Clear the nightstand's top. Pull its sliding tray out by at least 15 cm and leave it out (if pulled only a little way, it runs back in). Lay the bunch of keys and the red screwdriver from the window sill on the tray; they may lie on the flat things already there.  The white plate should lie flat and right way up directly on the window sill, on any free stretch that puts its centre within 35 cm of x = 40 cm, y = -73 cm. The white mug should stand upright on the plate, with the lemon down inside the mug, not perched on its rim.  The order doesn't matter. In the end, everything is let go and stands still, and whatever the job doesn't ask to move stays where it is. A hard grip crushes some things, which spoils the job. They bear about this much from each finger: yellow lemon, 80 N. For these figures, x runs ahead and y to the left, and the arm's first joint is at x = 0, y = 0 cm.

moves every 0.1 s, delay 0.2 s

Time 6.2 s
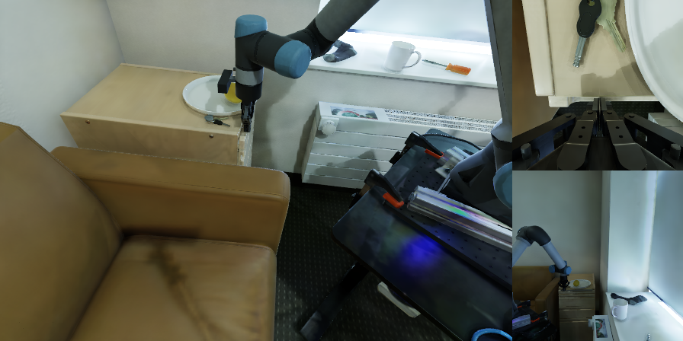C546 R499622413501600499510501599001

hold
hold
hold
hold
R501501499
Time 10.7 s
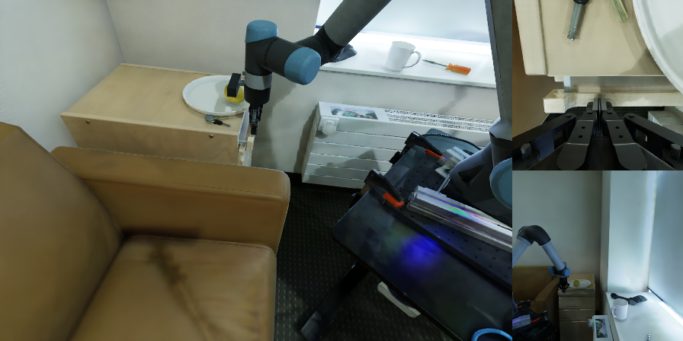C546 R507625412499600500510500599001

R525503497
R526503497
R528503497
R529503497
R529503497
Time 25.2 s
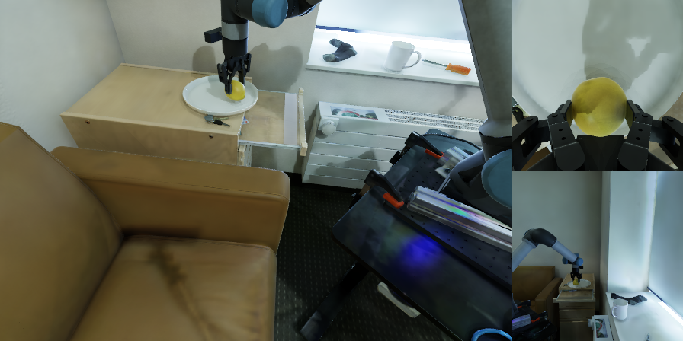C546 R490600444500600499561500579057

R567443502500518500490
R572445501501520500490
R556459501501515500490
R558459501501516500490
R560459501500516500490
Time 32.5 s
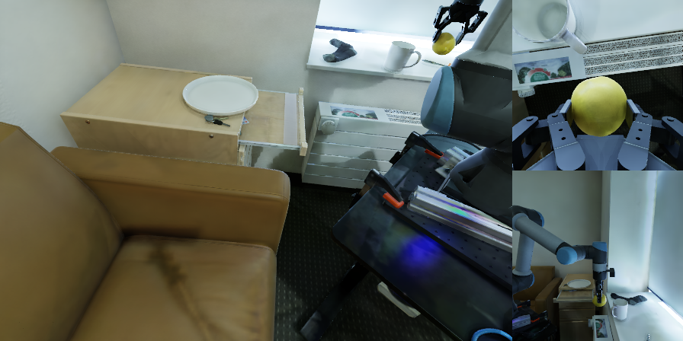C546 R666570477500600500597500477057

R502500498
hold
hold
hold
hold
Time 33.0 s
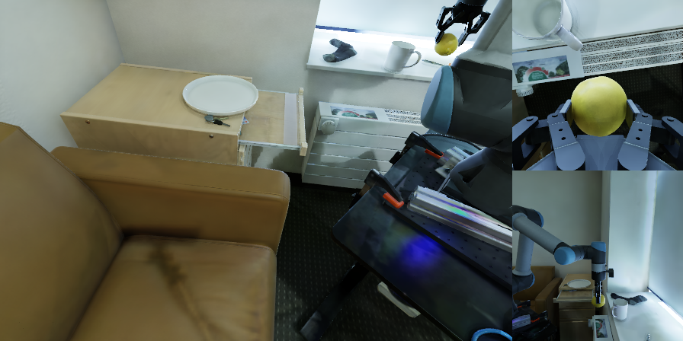C546 R667570476500600500597500476057

hold
R511500500500502500490
R533500499500507500490
R544500498500509500490
R539500498500508500490
R528501498500506500490
R516501499500503500490
R509501500
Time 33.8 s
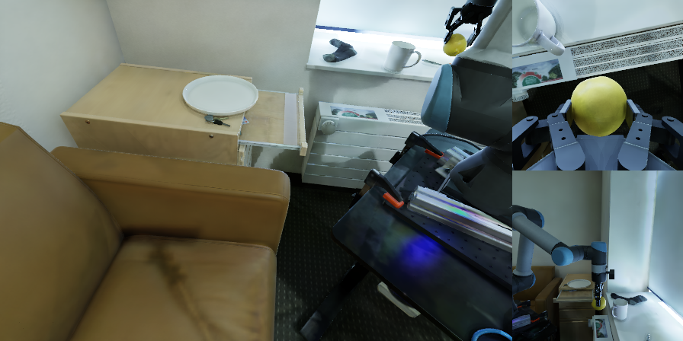C546 R676570476500600500595500470057

R505501501
R503501501
R501501501
hold
hold
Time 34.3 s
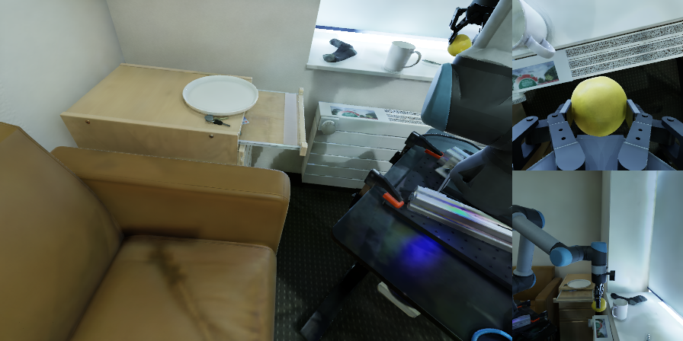C546 R678570475500600500595500469057

hold
R501501506
R503503511
R505504516
R505506520
R506506521
R505507521
R504506519
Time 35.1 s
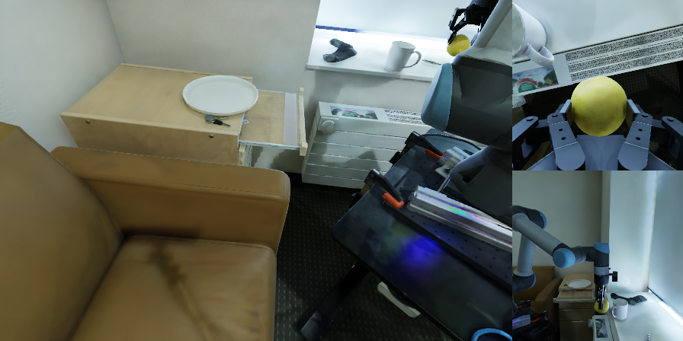C546 R680571480500600500595500469057

R502509513
R501511508
R500513504
R499513502
R499513501
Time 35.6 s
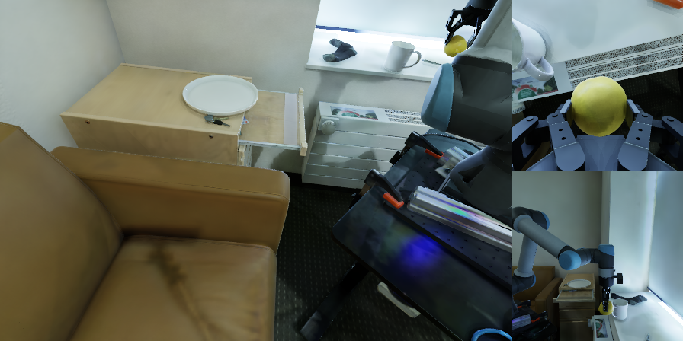C546 R681574484500600500595500469057

R498513500
R498512499
R497511499
R497510498
R497510498
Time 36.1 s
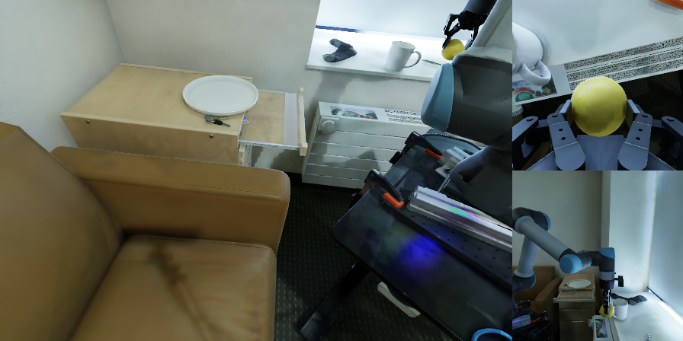C546 R682577485500600501595500469057

R497509498
R497509498
R497508498
R497508498
R497507498
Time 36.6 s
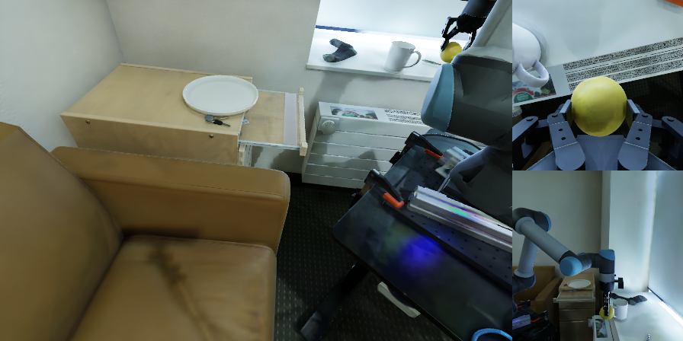C546 R681579485500600501595500469057

R498507498
R498507498
R498506498
R498506498
R497506498
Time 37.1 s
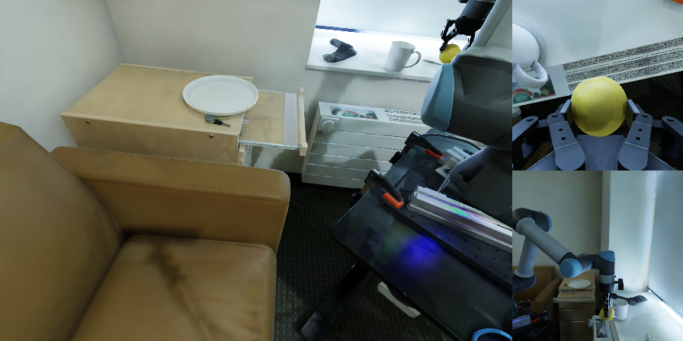C546 R681581485500600501595500469057

R497506498
R497506498
R497506498
R498507498
R498506498
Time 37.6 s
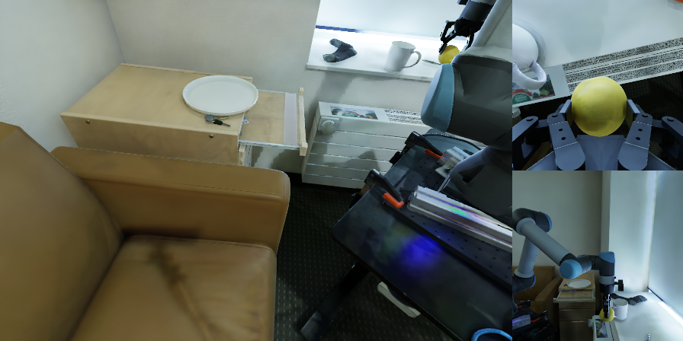C546 R681582485500600501595500469057

R498505498
R498503498
R497503498
R498502498
R498501498
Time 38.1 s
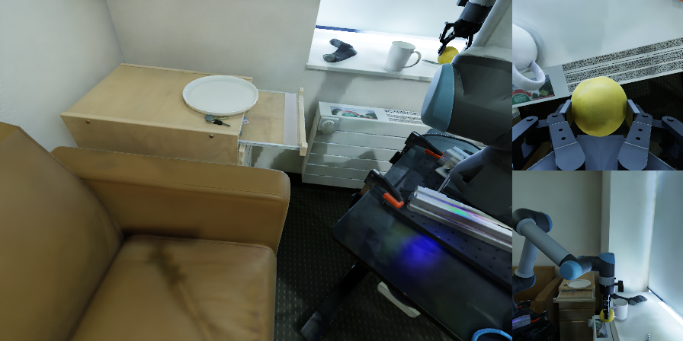C546 R681583485500600500595500469057

hold
hold
hold
hold
hold
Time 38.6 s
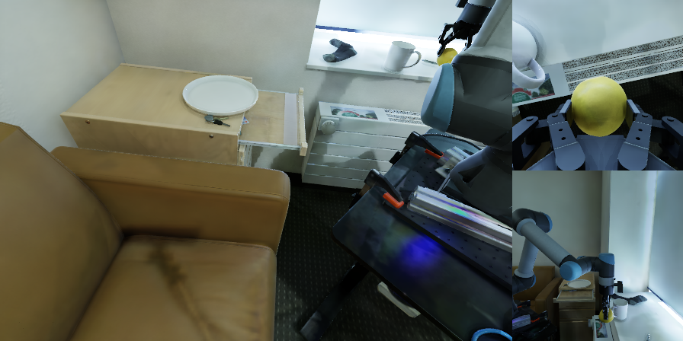C546 R681583484500600500595500469057

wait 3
R499488502
R497477503
R488463509500499500490
R479453515500497500490
R475460517500496500490
R474470517500495500490
R476481516500495500490
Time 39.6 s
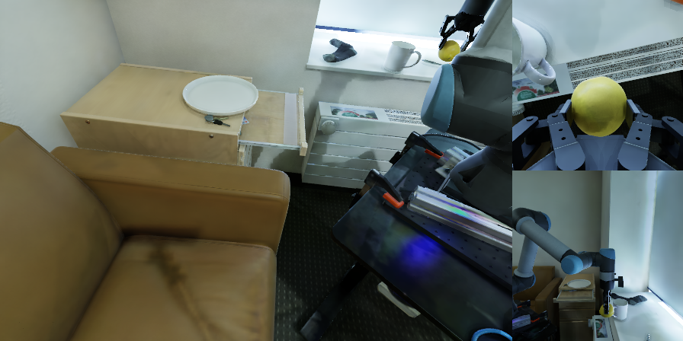C546 R677575486500600500596500470057

R478489515500496500490
R479494515500496500490
R479496515500496500490
R481499514500496500490
R481500514500496500490
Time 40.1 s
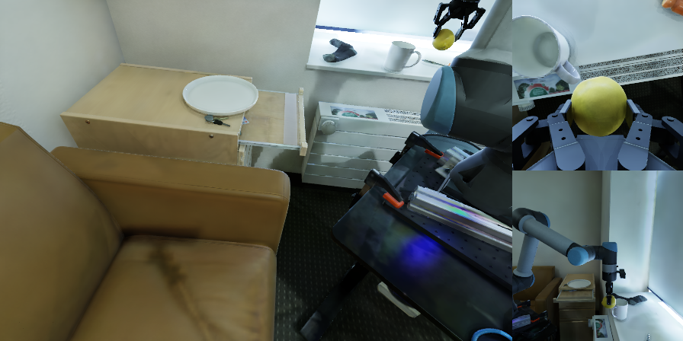C546 R670570491500600500597500475057

R481501514500496500490
R480502514500496500490
R480502514500496500490
R480502514500495500490
R480502514500496500490
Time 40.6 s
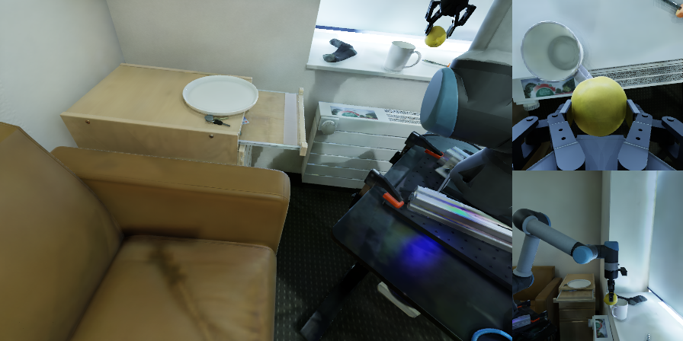C546 R664569495500600500598500479057

R481502513500496500490
R485502510500497500490
R487503510500497500490
R488503509
R489503509499497500490
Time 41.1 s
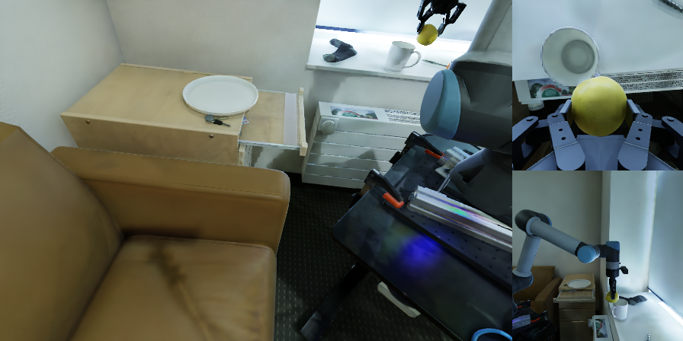C546 R658569498500600500599500483057

R489502508
R490502508
R490502507500498500490
R491502507500498500490
R492503506
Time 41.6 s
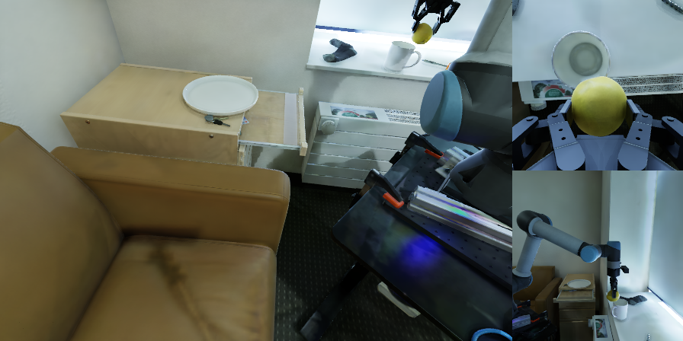C546 R655569501500600500599500485057

R493503506500498500490
R494502506
R494502506
R495502505
R495502505500498500490
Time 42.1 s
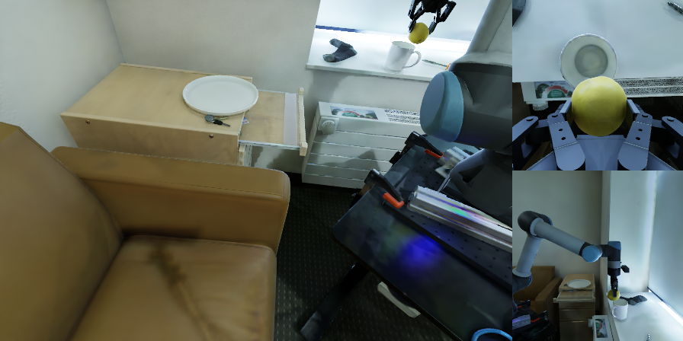C546 R653569502500600500599500487057

R496502504
R496503504
R497503504
R497503504
R497502504
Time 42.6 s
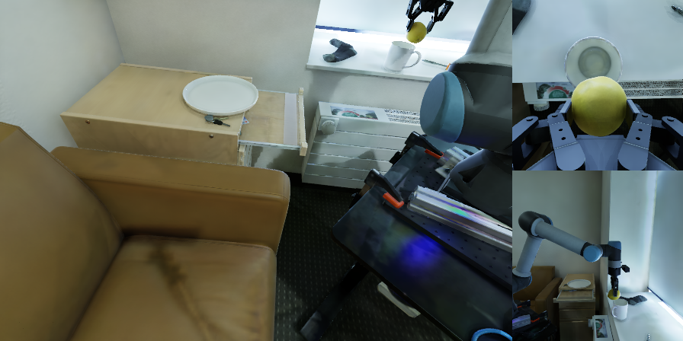C546 R652569503500600500599500488057

R497502503
R497502503
R497502503499499500490
R497502503
R497503503
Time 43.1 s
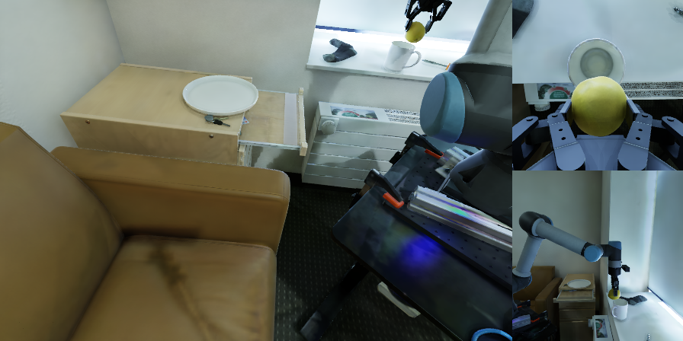C546 R651569504500600500599500489057

R497503503
R498503503
R499503502
R500502502
R500502501
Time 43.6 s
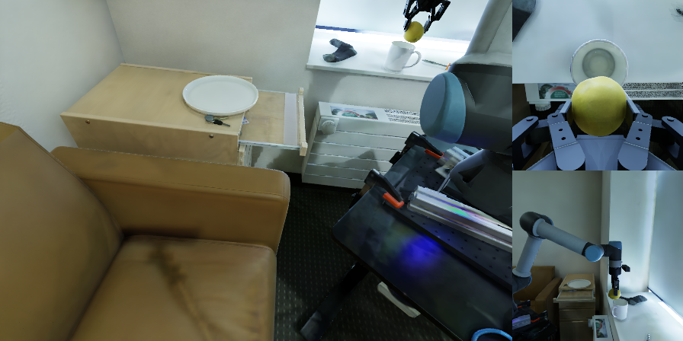C546 R650569504500600500599500489057

R500502501
R500502501
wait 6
R501501505
R501503511
R502505517
R502506520
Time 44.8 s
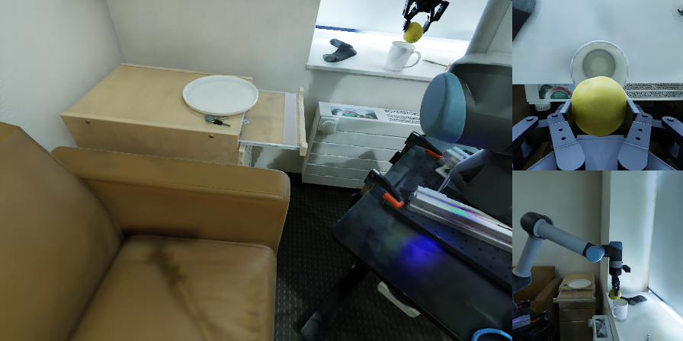C546 R650570505500600500599500489057

R503507522
R503507521
R502506519
R502508513
R501511508
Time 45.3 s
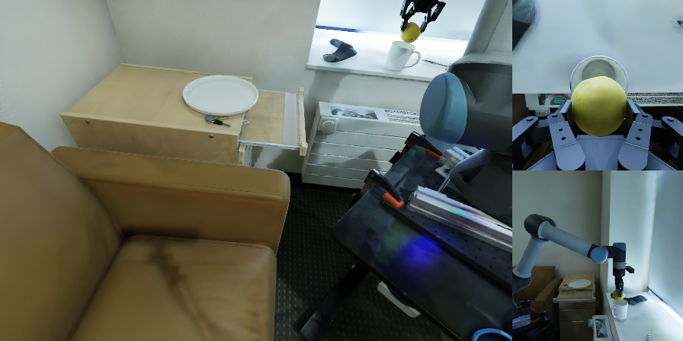C546 R651572511500600500599500489057

R501513504
R500513502
R500513502
R500513501
R500513500
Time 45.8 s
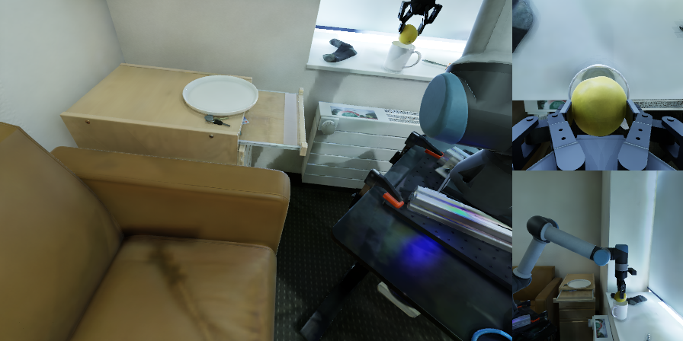C546 R651575513500600500599500489057

R500511499
R500510499
R499510499
R500509499
R500509499
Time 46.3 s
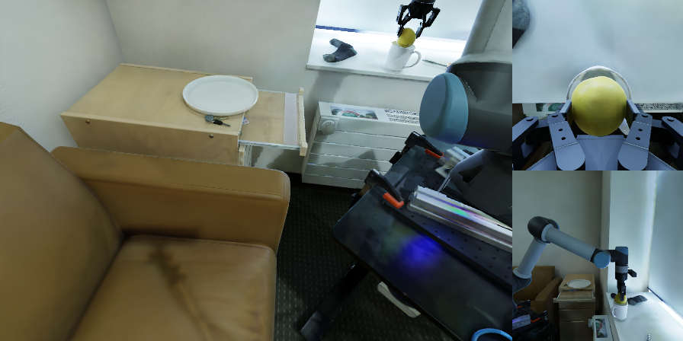C546 R651578513500600500599500489057

R500509499
R500508499
R500508498
R499507498
R499507498
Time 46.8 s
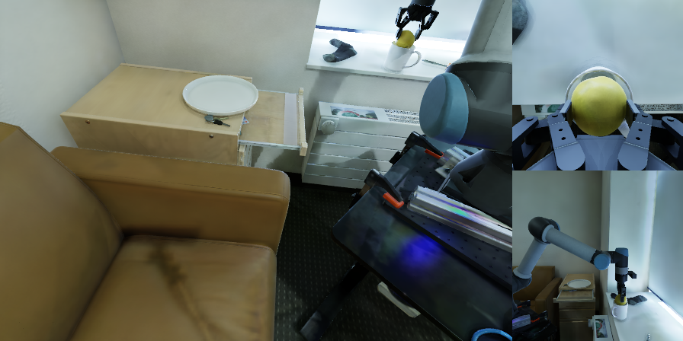C546 R651580514500600500599500489057

R500506499
R500506499
R500506499
R500506499
R500507499
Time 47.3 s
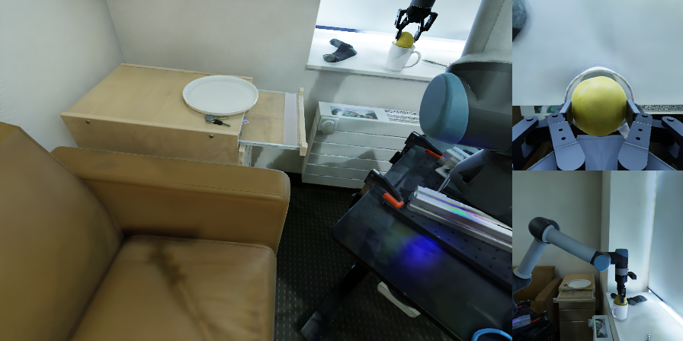C546 R651581514500600500599500489057

R500507499
R500507498
R500506498
R500504498
R500503499
